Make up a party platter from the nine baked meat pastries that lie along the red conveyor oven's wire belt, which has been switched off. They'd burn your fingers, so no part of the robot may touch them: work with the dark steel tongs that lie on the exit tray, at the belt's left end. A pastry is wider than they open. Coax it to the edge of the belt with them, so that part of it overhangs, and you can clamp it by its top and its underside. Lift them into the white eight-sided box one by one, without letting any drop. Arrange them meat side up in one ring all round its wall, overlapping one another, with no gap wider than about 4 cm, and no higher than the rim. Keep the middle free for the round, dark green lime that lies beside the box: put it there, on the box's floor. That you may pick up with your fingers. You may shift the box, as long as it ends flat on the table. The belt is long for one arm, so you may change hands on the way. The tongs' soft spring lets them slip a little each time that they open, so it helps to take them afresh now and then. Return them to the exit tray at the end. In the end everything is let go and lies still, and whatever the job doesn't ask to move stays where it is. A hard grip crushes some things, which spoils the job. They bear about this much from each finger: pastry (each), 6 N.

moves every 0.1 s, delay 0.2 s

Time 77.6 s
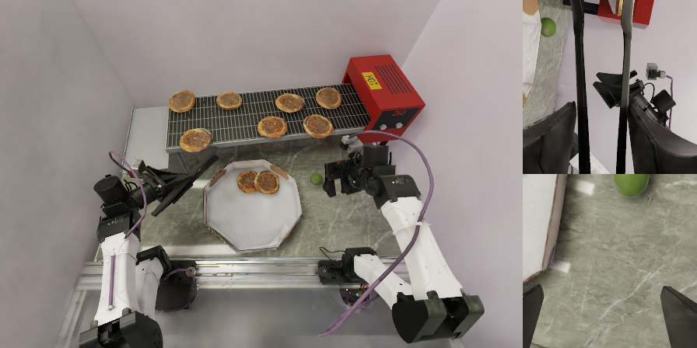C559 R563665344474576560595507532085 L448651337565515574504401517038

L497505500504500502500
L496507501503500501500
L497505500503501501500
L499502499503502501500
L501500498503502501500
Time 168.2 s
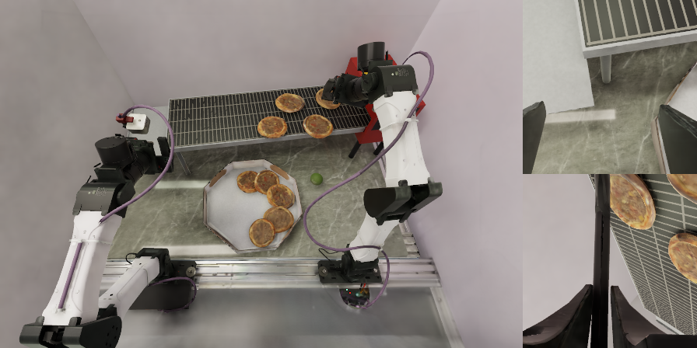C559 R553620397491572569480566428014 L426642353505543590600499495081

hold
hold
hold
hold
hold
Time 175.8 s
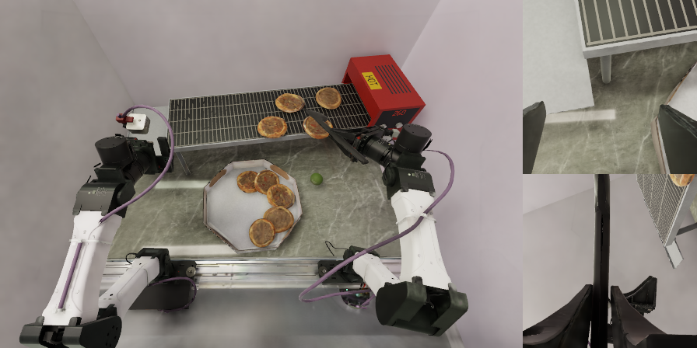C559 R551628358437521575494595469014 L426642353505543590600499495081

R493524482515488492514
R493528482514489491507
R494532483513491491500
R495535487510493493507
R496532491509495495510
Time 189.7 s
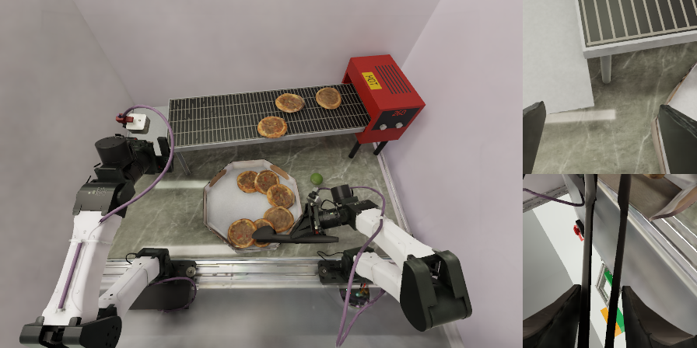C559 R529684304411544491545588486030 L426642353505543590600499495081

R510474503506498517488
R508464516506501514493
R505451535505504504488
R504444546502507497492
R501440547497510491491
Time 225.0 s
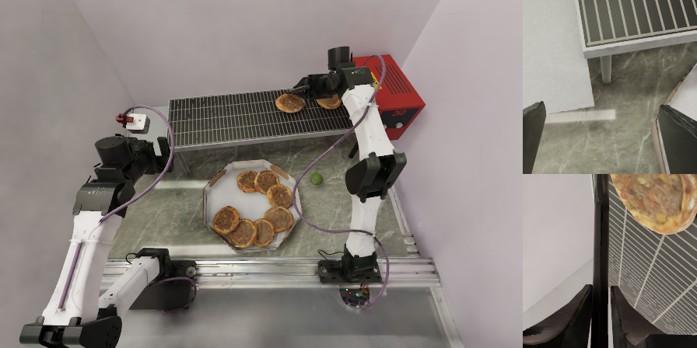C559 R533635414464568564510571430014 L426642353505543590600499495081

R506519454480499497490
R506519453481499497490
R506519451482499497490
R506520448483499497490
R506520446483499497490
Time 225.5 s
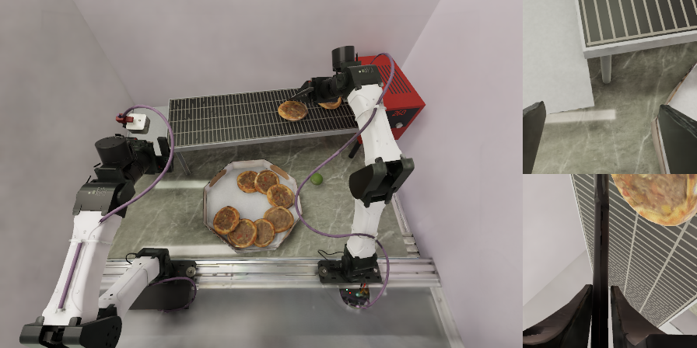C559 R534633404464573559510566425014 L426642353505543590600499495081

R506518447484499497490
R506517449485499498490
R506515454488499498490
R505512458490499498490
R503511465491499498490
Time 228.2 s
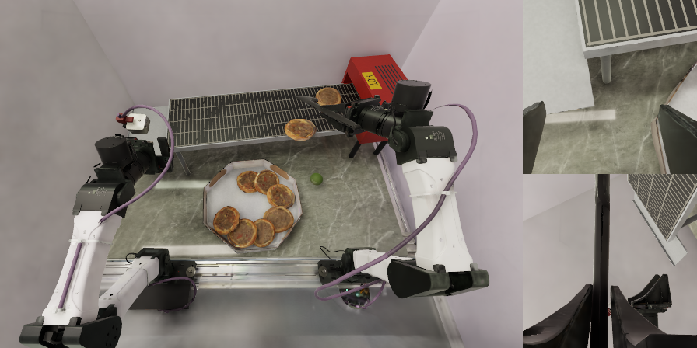C559 R541608362442537573501590456014 L426642353505543590600499495081

R491518479521480503500
R491522484520481502507
R493526487518483500500
R495534487517484499500
R496525490514487498500
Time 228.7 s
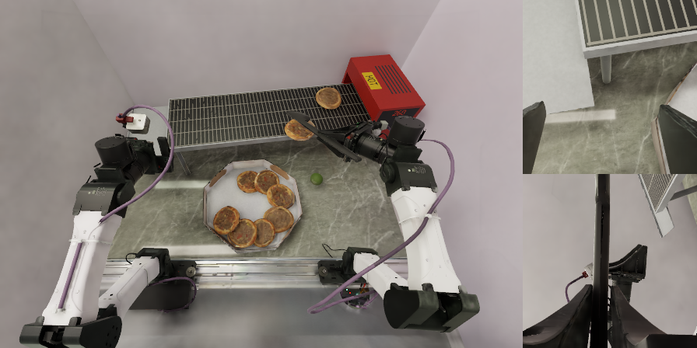C559 R541621354428522566501595470014 L426642353505543590600499495081

R496526490513488497514
R495528491513489495505
R496538490512490495500
R497542493509492495505
R498538496507495497509
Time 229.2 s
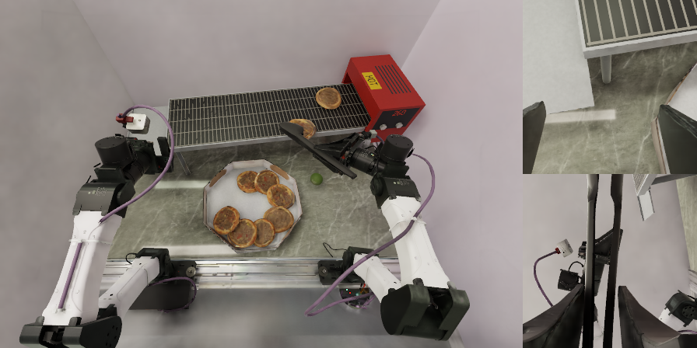C559 R539634350421517559506598480020 L426642353505543590600499495081

R499529499507496497507
R501524501506498498508
R503520502505498498507
R504520502504499499505
R504520502
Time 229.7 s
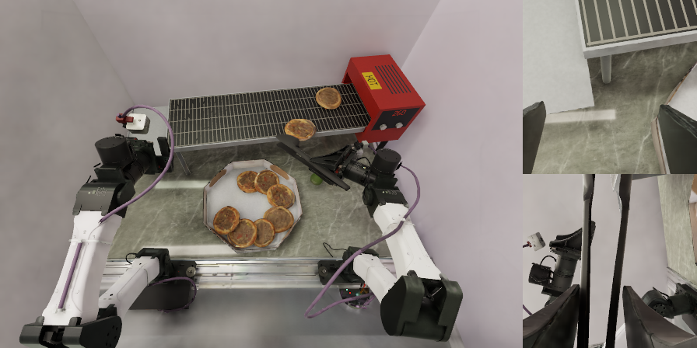C559 R539645349420516558508598484037 L426642353505543590600499495081

R502516501
R503513502501499499500
R505512502501500499500
R506514503
R506516502500501499500
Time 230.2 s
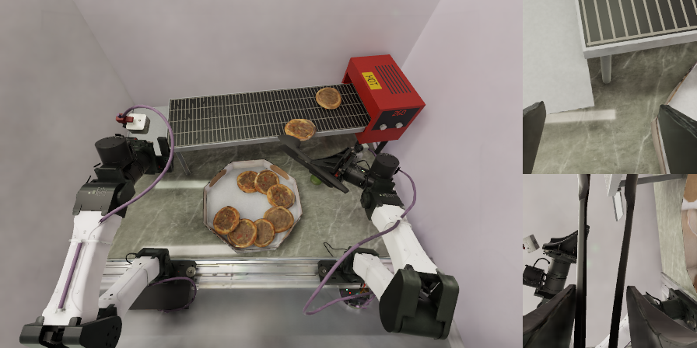C559 R541648350421515559508599486037 L426642353505543590600499495081

R505514502
R503512500
R501509500
R500509500
R500509499
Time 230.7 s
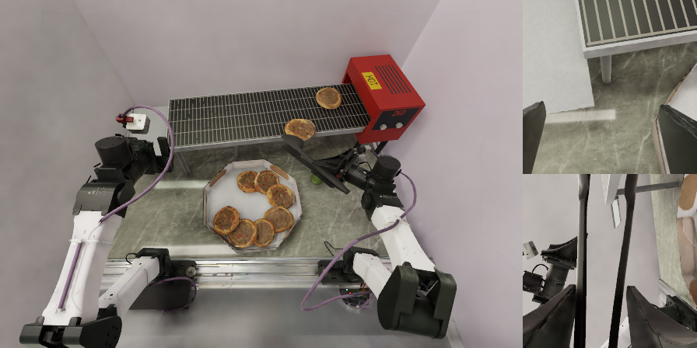C559 R543650351423515561508599487037 L426642353505543590600499495081

R500510499
R500509499
R500505499
R499501500
hold
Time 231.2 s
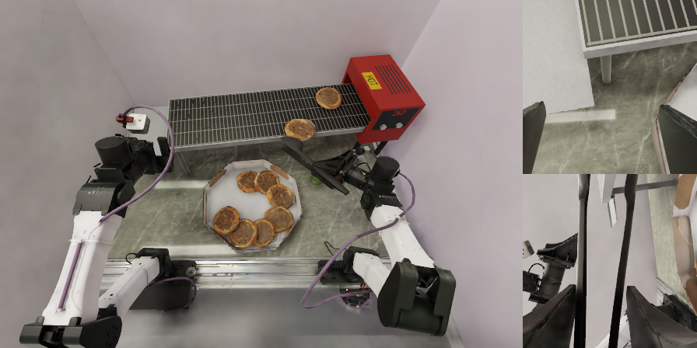C559 R543653351422516560509599486037 L426642353505543590600499495081

hold
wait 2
R506500502499502501500
R511501504499504501500
R521500508499507501500
R527500511499508500500
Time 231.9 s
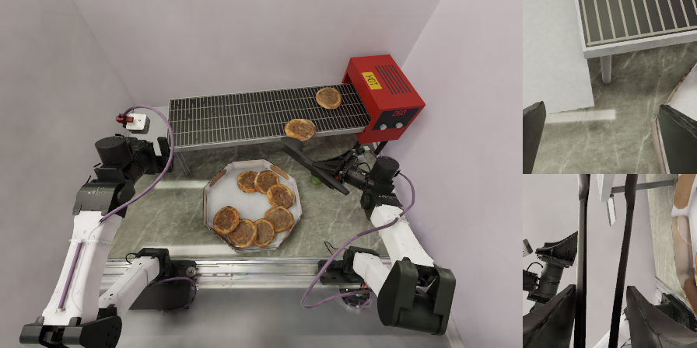C559 R544653351422515561509599487037 L426642353505543590600499495081

R528500512499508500500
R526499511500508500500
R518496508501505500500
R513493506502503500500
R507492504
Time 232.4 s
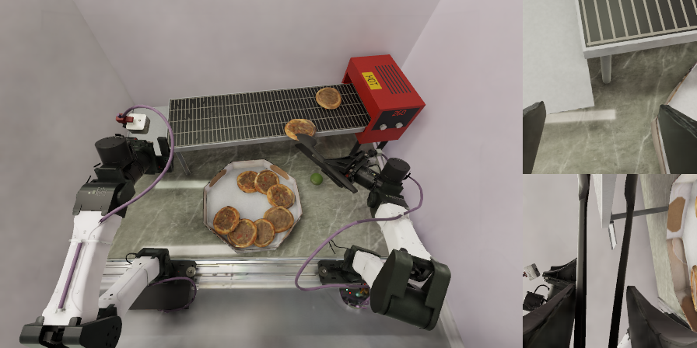C559 R554655355430516570506598483037 L426642353505543590600499495081

R504492503
R502489502502500499489
R501487502502500499489
R502485503502500499479
R502484503502500499486
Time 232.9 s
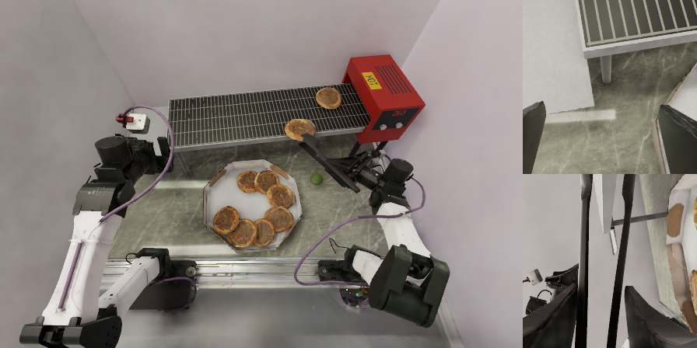C559 R556655356431516570506598483027 L426642353505543590600499495081

R501485502501501500491
R501487501500501500495
R501486501500501500495
R501485501500501500495
R501479501501501500505
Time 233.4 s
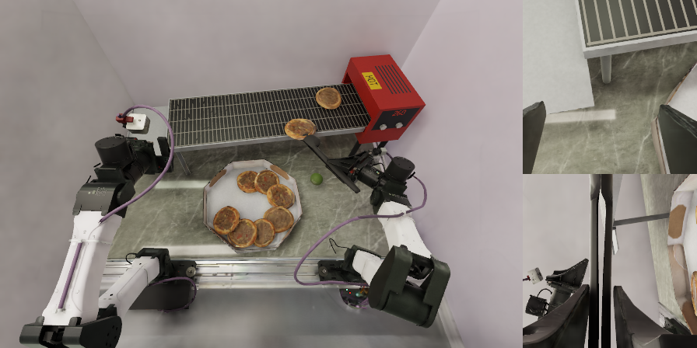C559 R556653356430516570506599484018 L426642353505543590600499495081

R501473501
R501467501
R501465500
R501472500
R501481499
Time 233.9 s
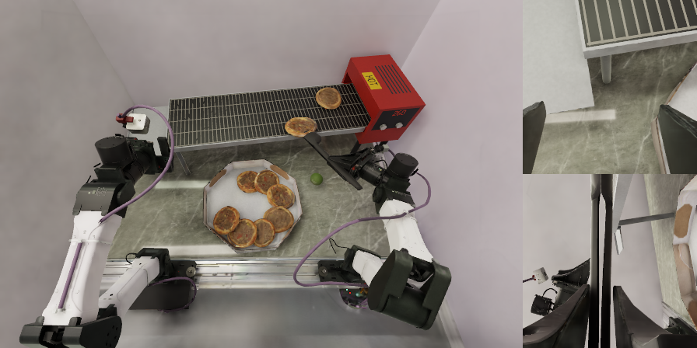C559 R556646357430515570507599485018 L426642353505543590600499495081

R501488499
R501489499
R501488500
R501487500
R501488500
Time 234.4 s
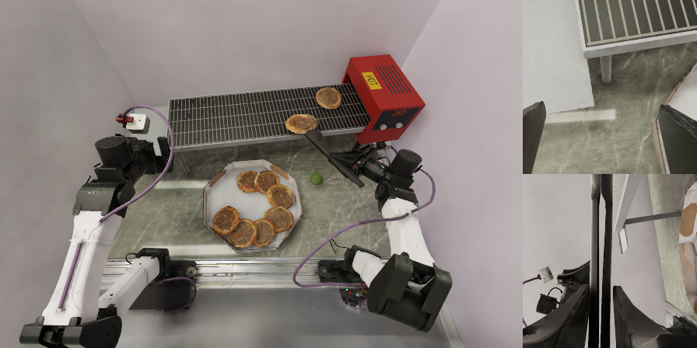C559 R556646356430516570506598484018 L426642353505543590600499495081

R501491500
R500496500
hold
hold
hold
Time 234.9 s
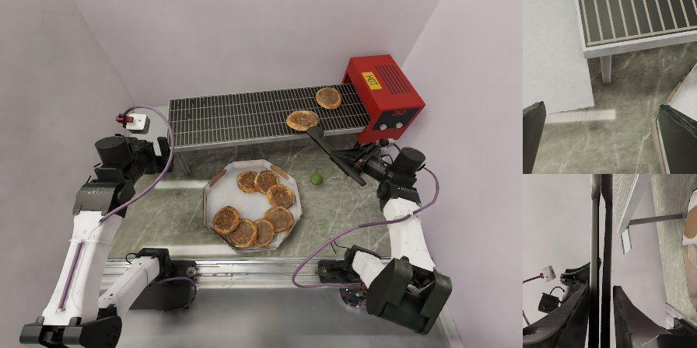C559 R556642356431515571507599486018 L426642353505543590600499495081

hold
hold
R492499496502497499500
R483496492505494497500
R472493486508490496500
R462491481511486495500
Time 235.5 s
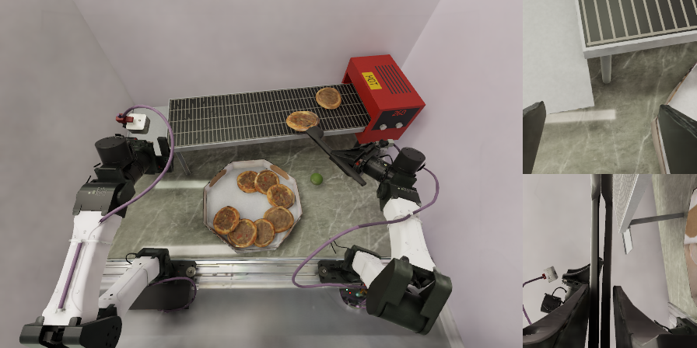C559 R555642356430515570506599486018 L426642353505543590600499495081

R459493478513485495500
R460496478513485495500
R461501478513485496500
R461507478511486496500
R462514477509486497500
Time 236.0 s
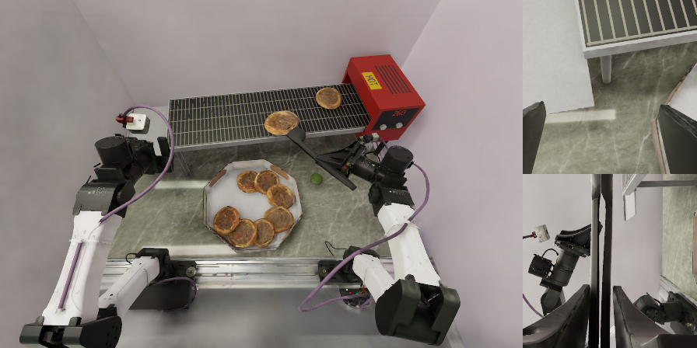C559 R539636347418510556511599500018 L426642353505543590600499495081

R462516477508487497500
R464521478506488497500
R464524479504488497500
R477520487504493498500
R478525489501494497500
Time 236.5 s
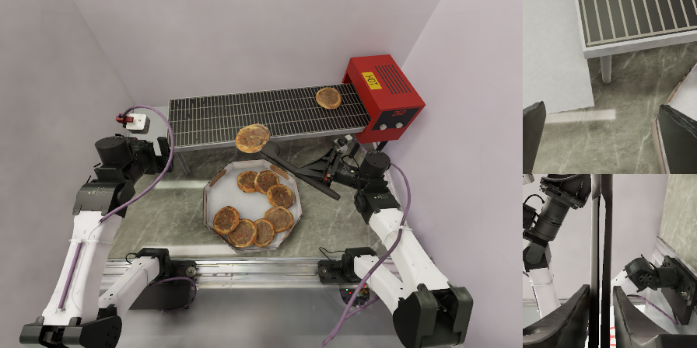C559 R524640337408509537512599507018 L426642353505543590600499495081

R477530490499494496500
R481528493499495497500
R479535490496494496500
R480537491495495495500
R477543490493494493500
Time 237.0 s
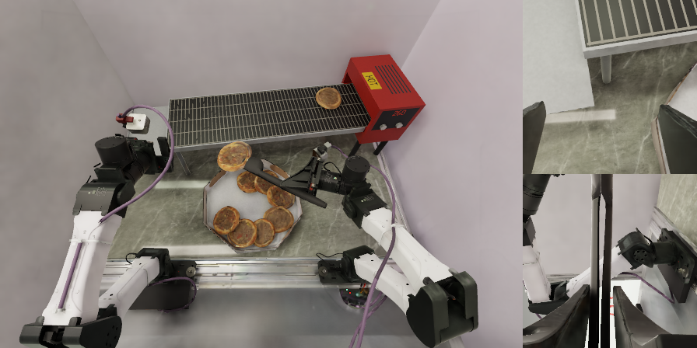C559 R515647331405512527514599504018 L426642353505543590600499495081

R475548487491492492500
R479551491490494491500
R481551492490495491500
R488537494494496493500
R489533495496497494500
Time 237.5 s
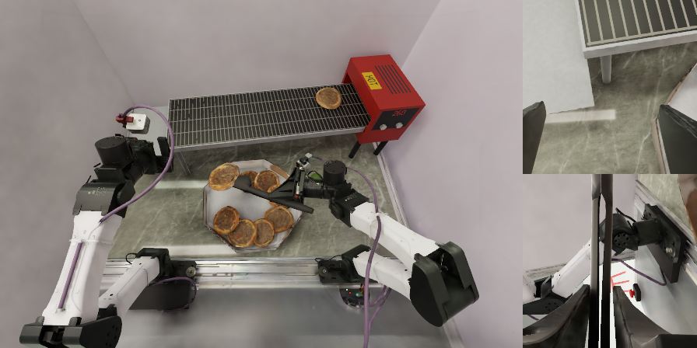C559 R506662327405525516524597490018 L426642353505543590600499495081

R490529497498498494500
R489528497498497494500
R489526497499498494500
R490520499501498495500
R490515500503499496500
